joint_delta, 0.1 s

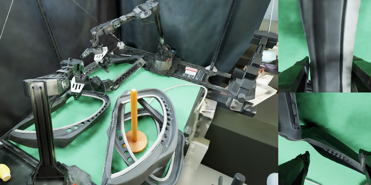R joints -42 15 0 10 83 23, 220 -154 125, -21 -2 -98, 39 -92 -6, 59. L joints 30 32 -11 13 67 83, 292 64 51, 20 8 -98, -51 86 -4, 46. Camera -335 523 723, 34 -65 -68, -89 -47 1

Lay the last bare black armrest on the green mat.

R500500500500500500501 L501455476494550528455
